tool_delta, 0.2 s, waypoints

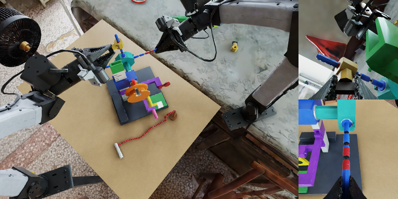R 20 545 405, -81 49 -31, -35 2 94, 8. L -127 451 334, 81 -4 59, 32 87 -38, 21. Camera 709, -2 93 37, 100 2 0

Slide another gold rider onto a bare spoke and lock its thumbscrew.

R500500500500500500497 L499499500501499555488
